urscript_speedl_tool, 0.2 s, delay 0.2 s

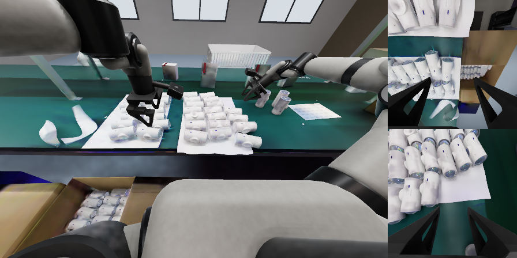R 285 303 542, -58 81 8, 13 0 99, 57. L -137 237 293, -1 100 3, -1 3 -100, 89. Base. Camera 390, 1 72 69, 100 -2 0

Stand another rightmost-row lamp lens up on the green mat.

speedl(in_tool([0.000, 0.000, 0.000, 0.00, 0.00, 0.00]), a=5) # right
rq_move(91) # right
speedl(in_tool([0.000, 0.000, 0.000, 0.00, 0.00, 0.00]), a=5) # left
rq_move(2) # left
set_base([-0.050, 0.001, 0.00])
